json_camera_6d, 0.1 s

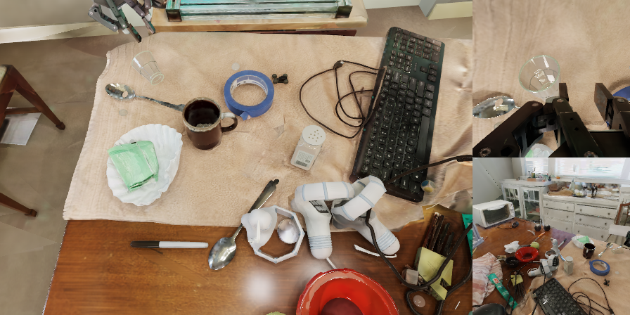R -198 -269 647, 44 60 67, 88 -44 -19, 33. Camera 556, 0 -46 -89
{"arm": {"position": [-0.198, -0.269, 0.647], "rotation": [-0.174, -0.671, 0.721, 0.879, -0.435, -0.193], "gripper": 0.033}}

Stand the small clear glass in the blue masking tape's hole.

{"arm": {"position": [-0.211, -0.262, 0.652], "rotation": [-0.160, -0.615, 0.772, 0.842, -0.494, -0.219], "gripper": 0.034}}
